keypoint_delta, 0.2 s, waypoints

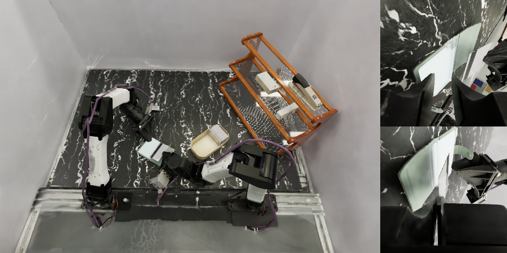R -111 876 368, -73 52 44, -45 -86 26, 1. L -188 900 467, 67 62 -40, 55 -78 -30, 23. Camera 931, 1 86 51, 100 -1 0

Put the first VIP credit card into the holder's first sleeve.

R502500501494490503499498500 L500502500494508500499500499
